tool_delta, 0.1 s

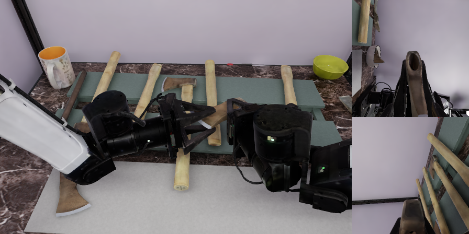R 113 360 391, -21 16 96, 10 98 -14, 23. L 61 363 359, 97 -6 23, -10 -98 14, 42. Camera 562, -1 70 71, 100 1 0

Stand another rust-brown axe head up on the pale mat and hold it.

R501501500499500499477 L505502514501499499501
